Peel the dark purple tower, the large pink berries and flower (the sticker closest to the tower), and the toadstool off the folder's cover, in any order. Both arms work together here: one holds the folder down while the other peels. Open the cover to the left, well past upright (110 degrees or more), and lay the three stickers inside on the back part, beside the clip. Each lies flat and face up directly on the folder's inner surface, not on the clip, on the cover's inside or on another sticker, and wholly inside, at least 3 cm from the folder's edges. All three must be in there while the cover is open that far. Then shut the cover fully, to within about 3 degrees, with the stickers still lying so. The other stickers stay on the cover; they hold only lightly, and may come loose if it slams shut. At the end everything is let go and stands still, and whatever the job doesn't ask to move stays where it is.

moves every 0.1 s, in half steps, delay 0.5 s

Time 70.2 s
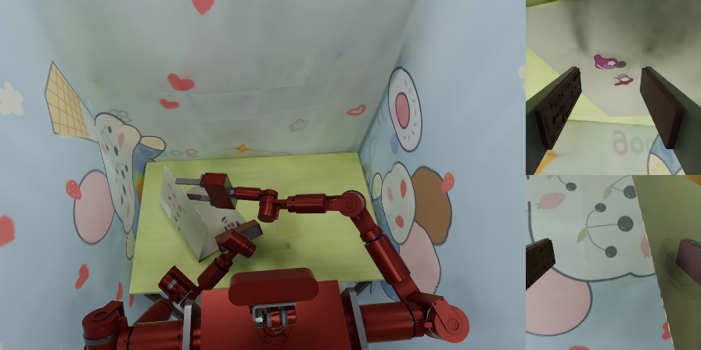C557 R426737391402514516514599498094e561702359 L466801378471577557412502453044e435772309

hold
hold
hold
L500512500e499506492
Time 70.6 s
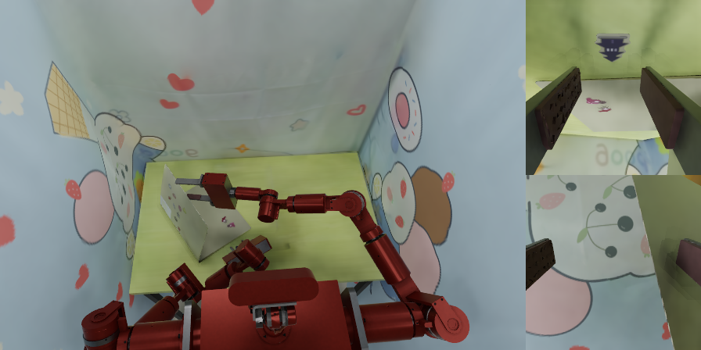C557 R426737391402514516514599498094e561702359 L471801363468581549416500445044e439770310

L498532502500498500500e500516476
L496536502e500516472
L498518500e501508486
hold
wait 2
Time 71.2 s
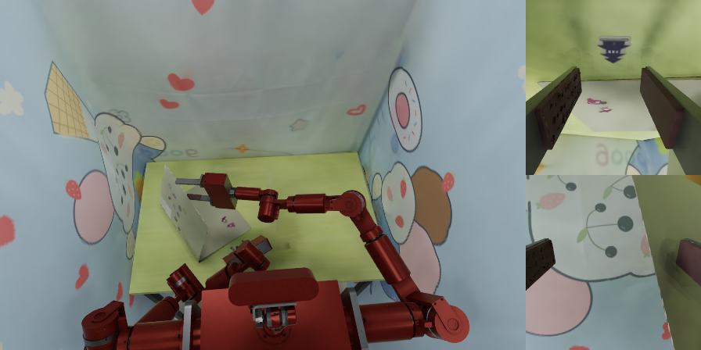C557 R426737391402514516514599498094e561702359 L471802364468581550416501445044e439770309

hold
L498502500
L500504500
L500504500
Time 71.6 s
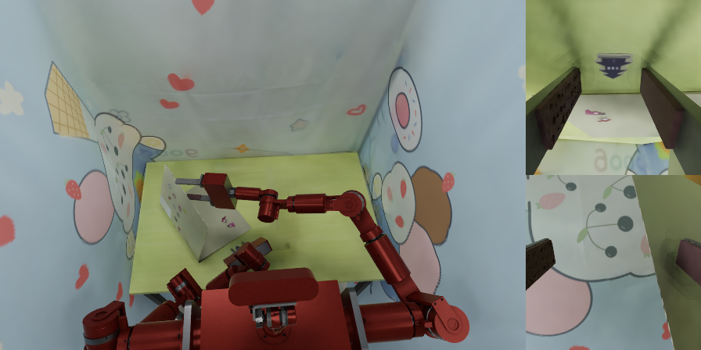C557 R426737391402514516514599498094e561702359 L471805364468581549417501445044e439772306

L500506500
L500506500e491494517
L500506500e488494519
L500500500
L500500500
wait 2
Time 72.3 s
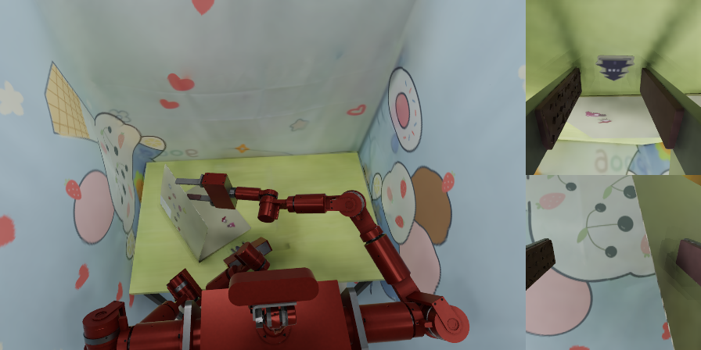C557 R426737391402514516514599498094e561702359 L471806364468581549417501445044e439772306

L500500500500500500474
L500500500500500500474
L500502500500500500487
L498502500500500500492
L500500500500500500492
